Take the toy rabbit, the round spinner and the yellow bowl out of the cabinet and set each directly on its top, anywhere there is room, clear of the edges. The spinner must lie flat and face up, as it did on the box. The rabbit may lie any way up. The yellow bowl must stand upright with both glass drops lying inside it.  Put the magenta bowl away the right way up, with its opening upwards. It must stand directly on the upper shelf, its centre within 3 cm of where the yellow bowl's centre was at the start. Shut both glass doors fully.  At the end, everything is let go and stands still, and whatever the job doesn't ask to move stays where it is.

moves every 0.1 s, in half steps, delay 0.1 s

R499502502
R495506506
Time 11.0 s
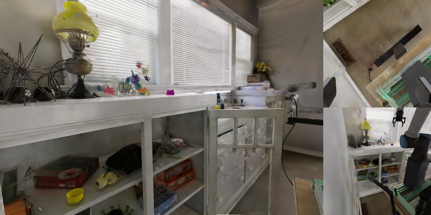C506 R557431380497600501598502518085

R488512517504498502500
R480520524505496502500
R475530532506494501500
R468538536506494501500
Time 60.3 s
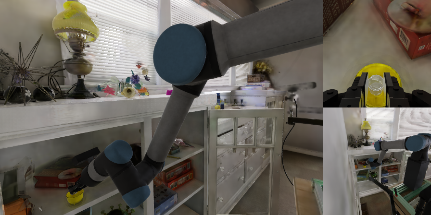C506 R416594389430563533543500590017

R499508502500500500514
R500504500500500500507
R500500500500500500507
hold
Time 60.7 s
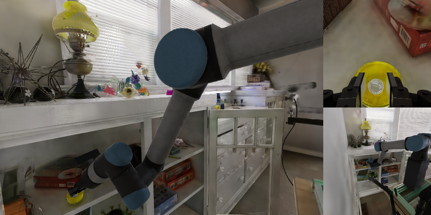C506 R416595389430563533543500590025

hold
hold
hold
hold
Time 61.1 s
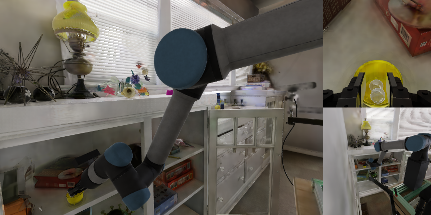C506 R416595389430563533543500590024

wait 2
R504486500
R510472498
R513460495
R511458494
R505470498499500502540
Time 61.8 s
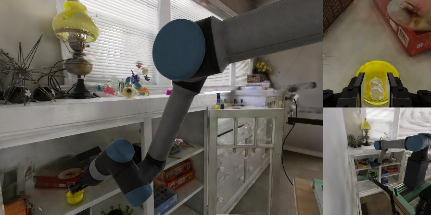C506 R419591388430564533543500590024

R500482500501500503540
R497492503501500503540
R497494501502500501540
R500498500500500500536
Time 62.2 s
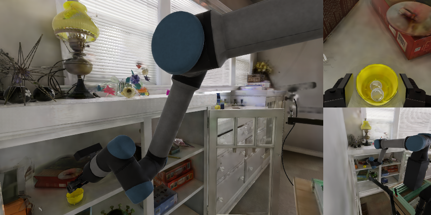C506 R419589388430563533543500590061

R500498500500500500524
R499496502500500500512
R497496501
hold
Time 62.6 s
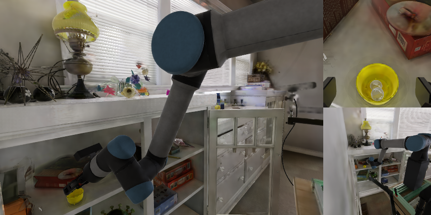C506 R419589388430563533543500590085

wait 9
R494510504
R488520508
R485530509
R488534508
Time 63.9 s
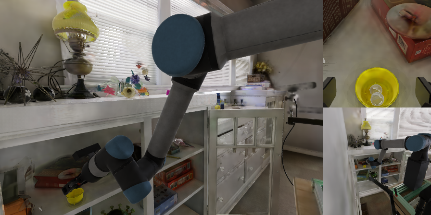C506 R416590390430563534543500590085

R488536508
R488538508
R493532506
R501528503
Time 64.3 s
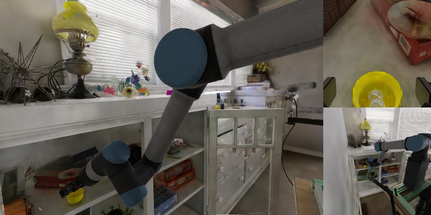C506 R413594391430563534543500590085

R504526502
R504530500
R504532500
R507526499498498499460
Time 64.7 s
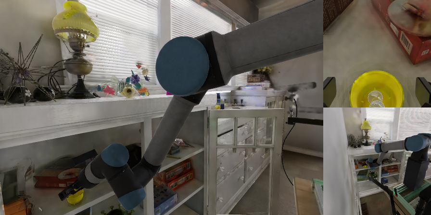C506 R412597391430563534543500590085

R507518499498498499460
R507512499498500499460
R507512499501500498460
R507512499501500498460
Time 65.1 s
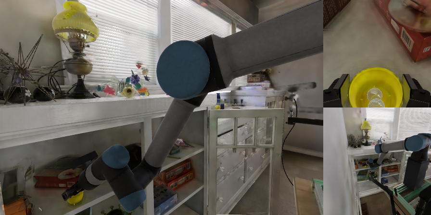C506 R412597392429563533543500590056

R505512498501500498460
R505510498498500499460
R506512496
R506510496
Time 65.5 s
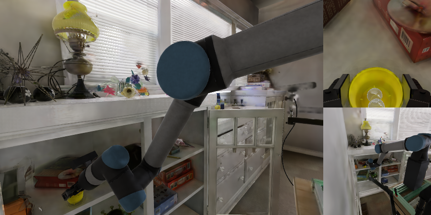C506 R412598392429562533542500591056

R506510496
R506512496
R506512496
R506510496
R524474480
R543438467499502497490
R566414446
